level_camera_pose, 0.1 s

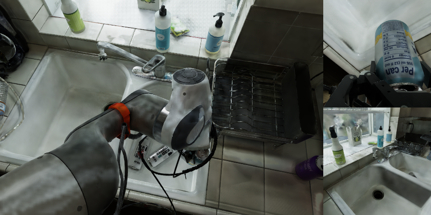R 125 715 206, 19 95 -23, 74 2 67, 66. Camera 828, 0 88 47, 100 0 0
R531679302519595477574502567066

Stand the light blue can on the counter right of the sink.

R540673299519595474575503566065
